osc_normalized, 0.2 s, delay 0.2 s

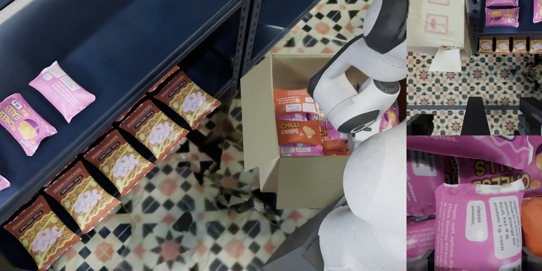R 144 -656 194, -2 3 -100, -65 76 4, 59. L 329 272 868, 0 1 -100, 0 -100 -1, 78. Camera 139 -9 1316, 26 -28 -93, -73 -69 0

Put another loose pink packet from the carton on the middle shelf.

[0.014, 0.005, 0.091, 0.000, 0.003, -0.004, -0.50, 0.000, 0.000, 0.000, 0.000, 0.000, 0.000, -1.00]
